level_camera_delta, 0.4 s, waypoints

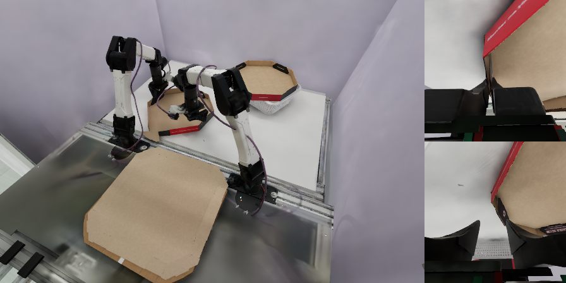R -60 656 745, 1 100 0, -60 1 80, 55. L -325 716 976, -3 100 -3, 84 1 -54, 6. Camera 735, 0 74 67, 100 0 0

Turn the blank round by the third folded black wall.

R504505500499499500501 L550491546499548498494
